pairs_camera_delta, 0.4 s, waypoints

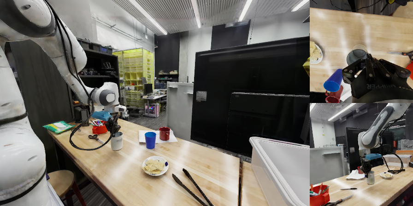R -271 216 747, -2 98 18, -84 -11 52, 4. Camera 481, 0 -98 -22

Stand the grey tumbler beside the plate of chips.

position x=+121 y=+14 z=-53 rotation rx=+1.9 ry=+0.5 rz=-1.1 grip=-4
